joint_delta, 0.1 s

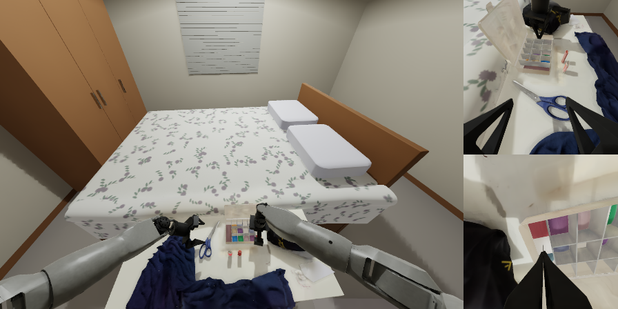R joints -33 -30 68 81 60 28 68, 514 -83 32, 6 -1 -100, 19 98 0, 1. L joints 30 60 -71 -87 31 -6 40, 468 210 103, 11 -78 -62, -99 -14 0, 89. Torso joints -171. Base. Camera 157 61 879, 77 0 -64, -1 -100 0

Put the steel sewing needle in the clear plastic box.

R500502501494502500496499 L500500500500500500500501 B500500500
